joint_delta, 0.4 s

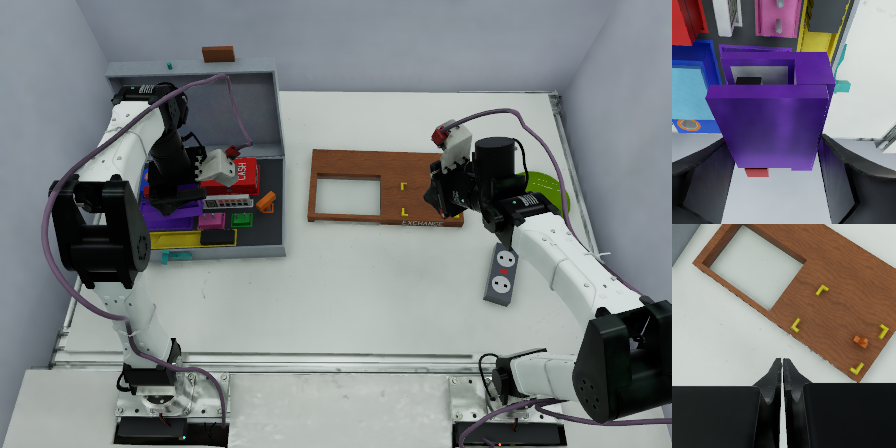R joints 15 74 51 -15 -19 -8, 340 -167 193, 64 50 -59, 57 -82 -8, 0. L joints 0 111 97 -79 1 82, 354 340 152, -5 -2 -100, -99 -15 5, 64. Camera -166 6 976, 49 0 -87, 1 -100 0

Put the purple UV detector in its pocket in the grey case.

L567553559476509618487
